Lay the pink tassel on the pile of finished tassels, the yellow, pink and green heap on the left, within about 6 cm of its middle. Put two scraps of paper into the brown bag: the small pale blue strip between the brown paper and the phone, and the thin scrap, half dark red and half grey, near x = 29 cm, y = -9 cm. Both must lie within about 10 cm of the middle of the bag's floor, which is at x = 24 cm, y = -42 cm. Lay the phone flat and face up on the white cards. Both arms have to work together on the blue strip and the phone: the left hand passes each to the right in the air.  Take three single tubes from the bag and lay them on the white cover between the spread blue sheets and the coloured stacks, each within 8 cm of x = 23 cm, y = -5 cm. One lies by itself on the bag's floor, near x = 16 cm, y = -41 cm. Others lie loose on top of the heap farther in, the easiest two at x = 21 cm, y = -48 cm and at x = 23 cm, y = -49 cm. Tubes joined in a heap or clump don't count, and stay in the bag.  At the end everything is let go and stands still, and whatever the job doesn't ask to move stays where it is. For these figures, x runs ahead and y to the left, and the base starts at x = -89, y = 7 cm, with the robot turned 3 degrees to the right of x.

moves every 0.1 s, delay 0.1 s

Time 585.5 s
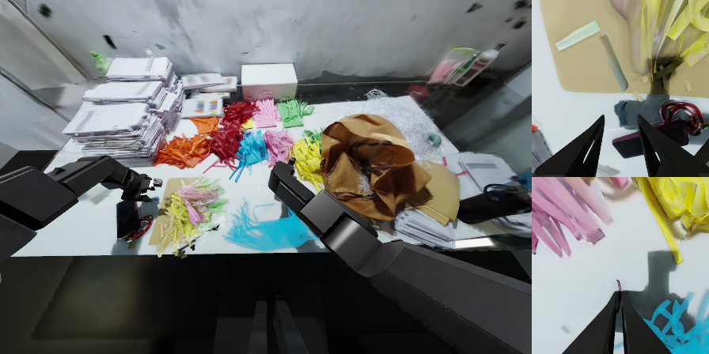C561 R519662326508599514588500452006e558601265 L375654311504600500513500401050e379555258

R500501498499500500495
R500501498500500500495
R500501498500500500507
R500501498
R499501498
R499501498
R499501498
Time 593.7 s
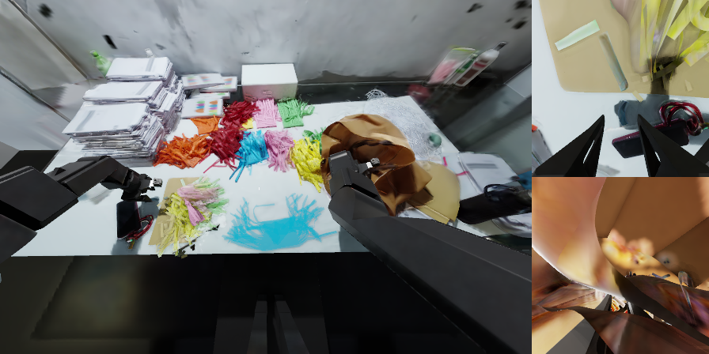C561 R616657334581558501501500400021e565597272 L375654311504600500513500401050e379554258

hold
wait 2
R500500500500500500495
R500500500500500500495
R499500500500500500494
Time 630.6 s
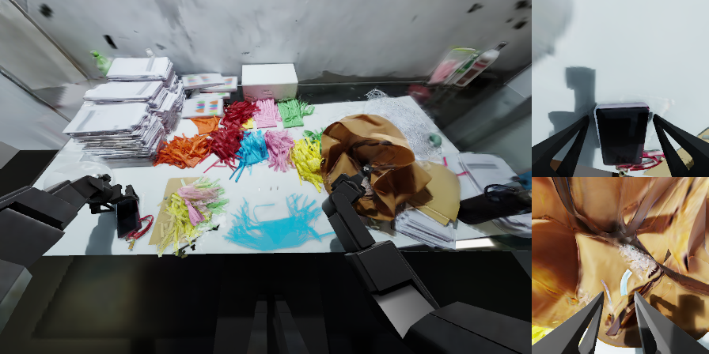C561 R588642319557564551566500425043e582608228 L344661303500600500588500548099e382562258

L500503502
L501501502
L501502501500499500460
L502501502501500499460
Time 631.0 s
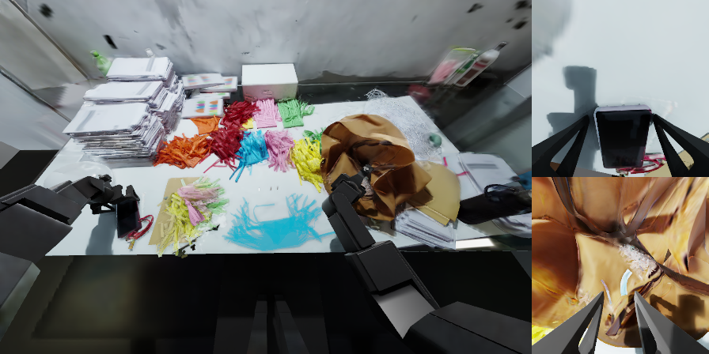C561 R588642319557564551566500425043e582608228 L344662303500600500587500549092e384563260

L503502502500500499460
L504502502500500500460
L504502501500500500460e500502498
L505501502501501499460
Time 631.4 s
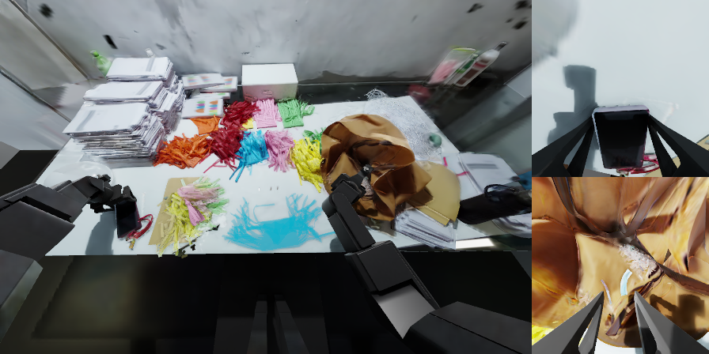C561 R588642319557564551566500425043e582608228 L344662304500600500587501550079e384563261

L502501499
L502501499
L501501498
L501501498
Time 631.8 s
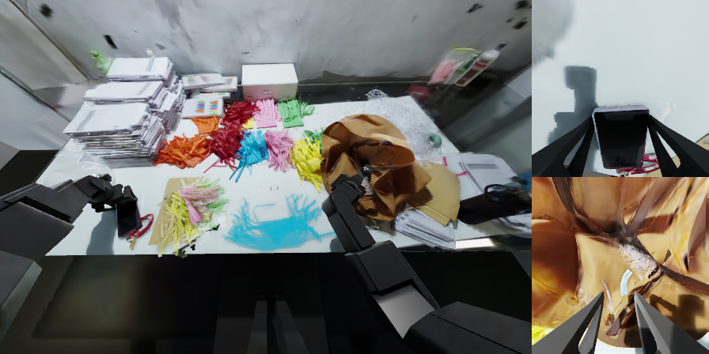C561 R588642319557564551566500425043e582608228 L344662304500600500587500550079e384563260

L501501498
L501501498
L501501498
L501501498
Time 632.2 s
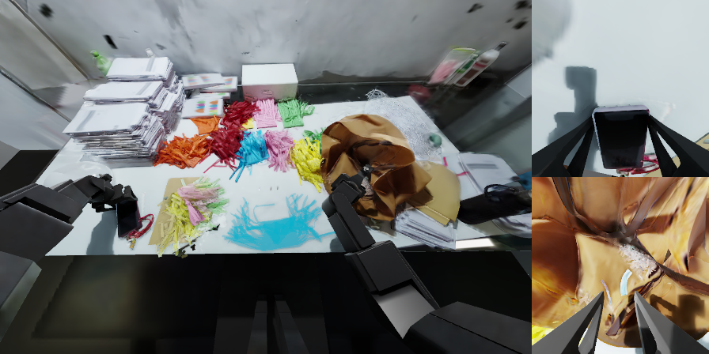C561 R588642319557564551566500425043e582608228 L344662304500600500587500549079e384563260

L500501498
L500501498
R487497499500493500512 L501488499
R474494498500486500512 L502475501
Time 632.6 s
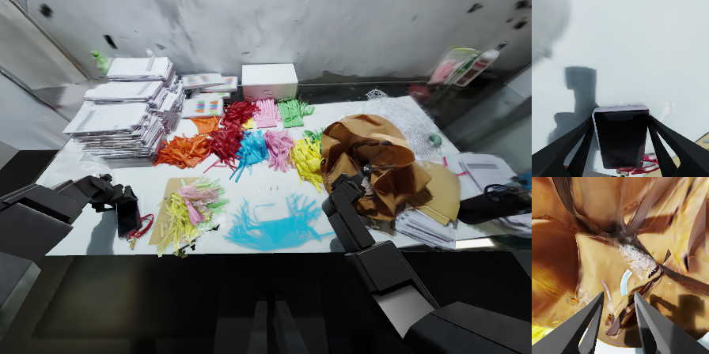C561 R588641319557564552567500426046e583608228 L345662304500600500586500550079e383562258

R459491494501479500527 L504459505501503500490
R451491491501475499521 L500446513503502500490
R445490490501473499527 L512443522505502500490
R443489490501473500516 L523450522504501500490
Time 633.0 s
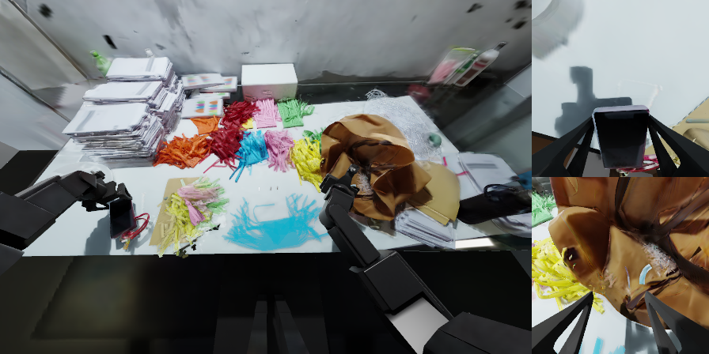C561 R571638318539562568587500450078e587607224 L346650303500600497585501552079e376556248

R441490489500474500517 L543465523503503499490
R441492488500475500509 L552475527503502499490
R440495488500476501506e498501497 L559482528503503498490
R441497486499477500500e495502499 L559486529503502499490e507514507
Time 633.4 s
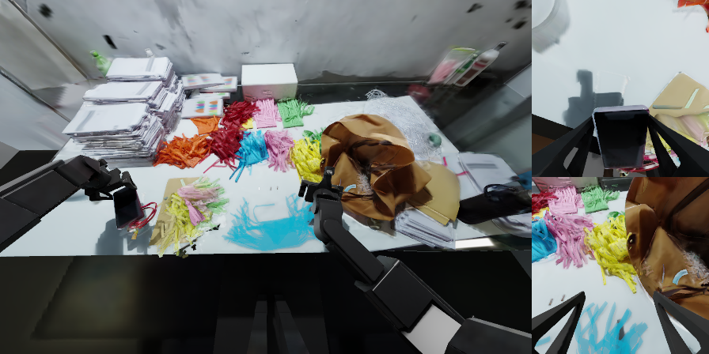C561 R547634315512561578599499485098e590606223 L361639309499600498584502554079e373552244

R440499485498478501500 L561489529502502499490e511519512
R436498486499477502500 L566489532504502497490
R437496489500478502500 L560487530503502499490
R437492492500479502500 L557483532504501500490
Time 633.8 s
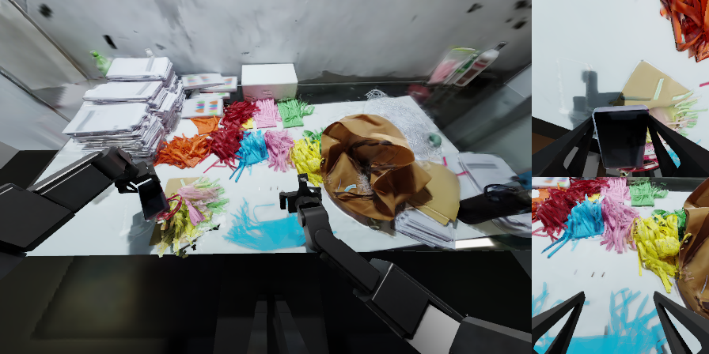C561 R525635309487563576598498519099e588606225 L383638315500600497583502556079e377559248

R435493492500478502500 L558484532504501500490
R434494491500478501500 L560486529503502499490
R438498492499481500500e472506520 L559488529503502499490
R437499493499483501500e467506518 L557489528
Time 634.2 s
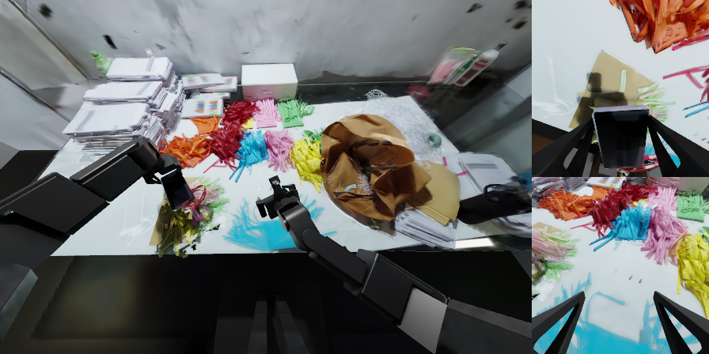C561 R501632305463563568588498548099e584607233 L405635324500600498582501557079e385565258

R445500495499490501500 L558492526502501500490
R452501497499495500500 L558495525502500500490
R463502499 L557499523
R470502499 L553502521502499500490e533505532
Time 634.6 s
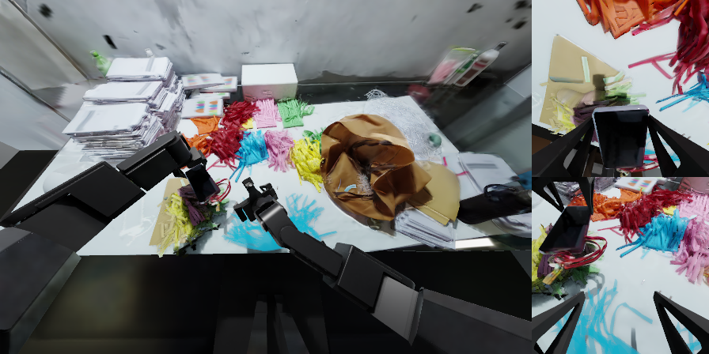C561 R481631302454563562580499560099e573609238 L429636330501600499582500558079e396571270

R484502501 L542503518e529503527
R492501502 L533500516
R496500502 L522500515
R496500502 L516498514502498501490
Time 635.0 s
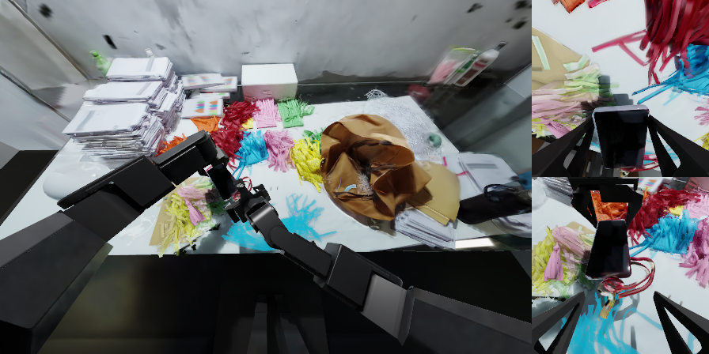C561 R477632301454564562580500560099e567610239 L448639333502600498581499558079e408575278

R496500502 L505495512502498502490
R496500502 L498493511
R496499502 L493492511
R496498501 L493492511
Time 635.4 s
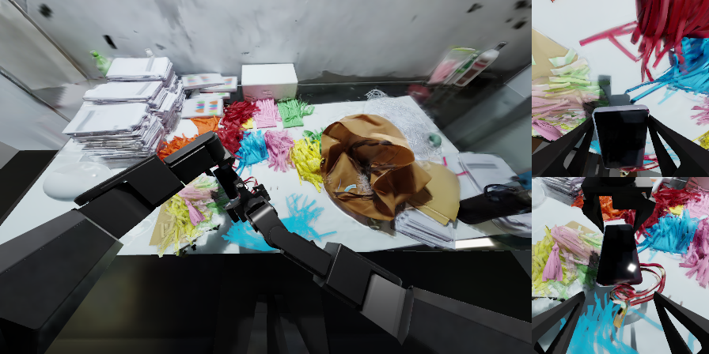C561 R476632302454564562580500560099e567610239 L452641334502600498581499559079e412576280

R498499500 L493492511
L494492511
L496493508
L497497503
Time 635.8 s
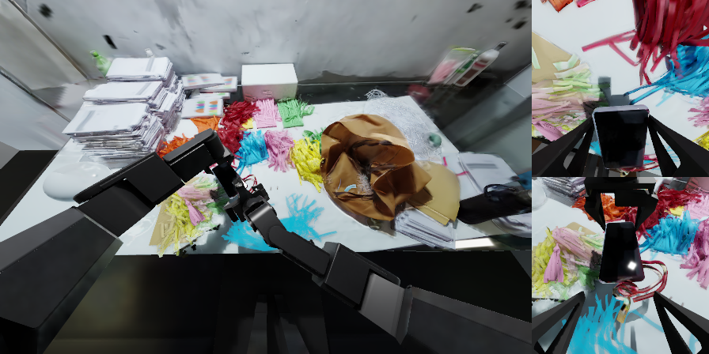C561 R476632302454564562580500560099e566610239 L451639336501600500581499559079e412575281

L497500500
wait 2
R494500509
R488501518
R484500526
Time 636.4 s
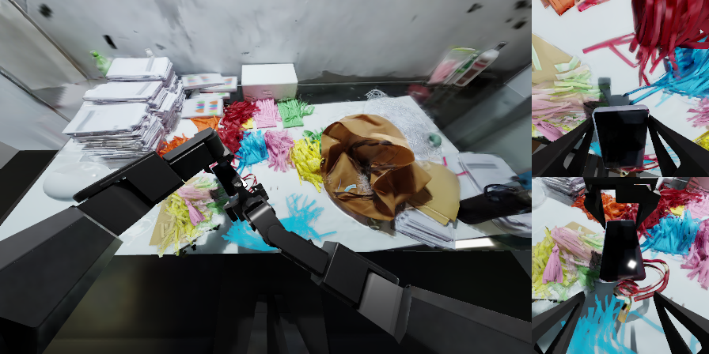C561 R474632303454564562580500560099e565610241 L451639337500600500580499559079e412575281

R484500527501500501500
R486503527
R488505526
R487504525
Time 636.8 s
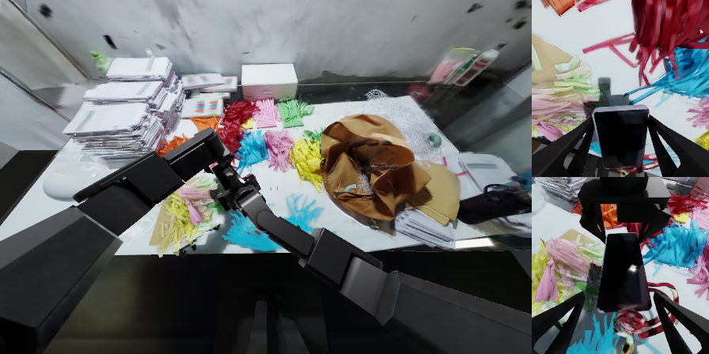C561 R467632313453563562580500561099e558608248 L451639337500600500580499559079e412575281

R488504524
R491508520
R493510516e493493517
R496513512e495493515
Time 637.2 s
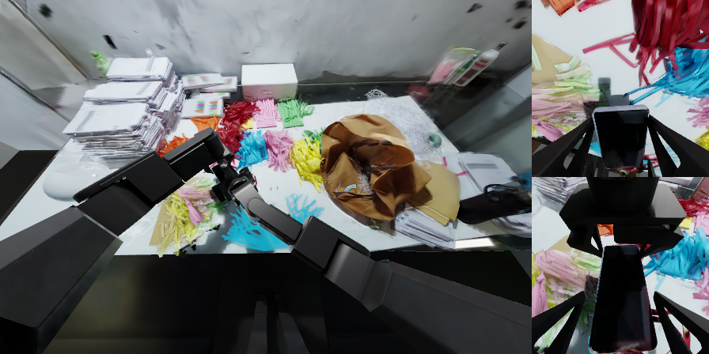C561 R462634321453563562580500560099e552606254 L451639337500600500580499559079e412575281

R496511511
R496510506
R497509504
R499505503
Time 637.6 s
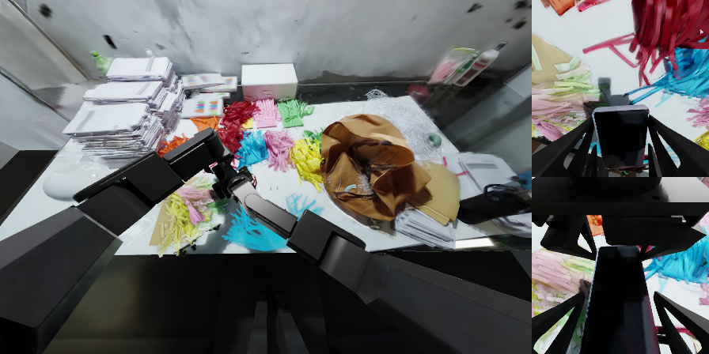C561 R460638324454563562580499560099e550605258 L450639337500600500580500559079e412575281

R501504502
R502503500500500500460 L502499500
R502503500499500500460e503498504 L502499500
R502503500499501500460e503498504 L502499500
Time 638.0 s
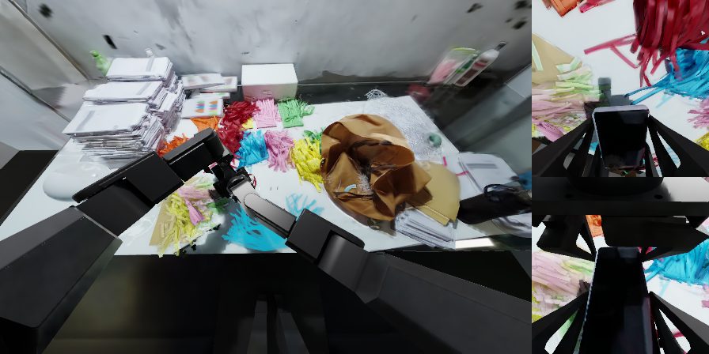C561 R459638325453562563580500560084e549604259 L450639337500600500580500560079e412575281

R503502500500500500460 L503499500
R503501501500500500460 L503499501
R503501501500500500460 L502499500
R503501501 L502499500
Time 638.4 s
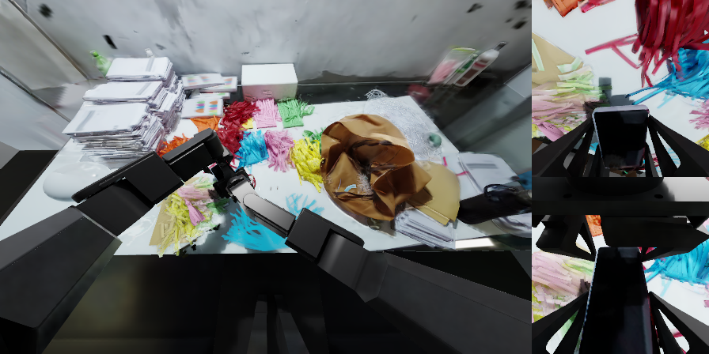C561 R459639325453563562580500560084e549604260 L449639336499600500580501559079e411575281

R503500501 L502499501
R503500501 L502499501
R503500501 L502499500
R503501501 L502499501
R503501501 L502499501
R502501501
R502501501
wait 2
L500499500500500499522
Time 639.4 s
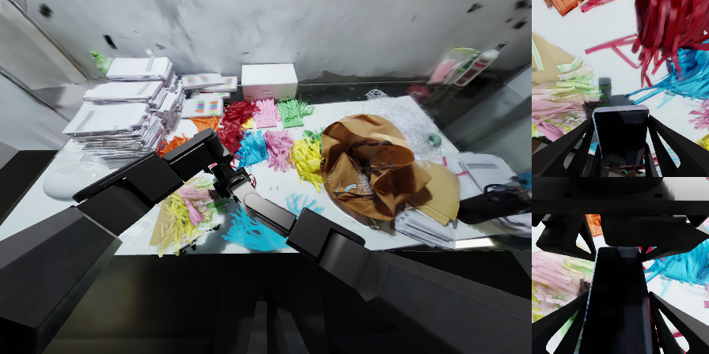C561 R459639325453562562580500561084e550604260 L450639337499600500580500560079e412575281

L500499500500500500522
L499499500500500500519
R495496499
R493494498
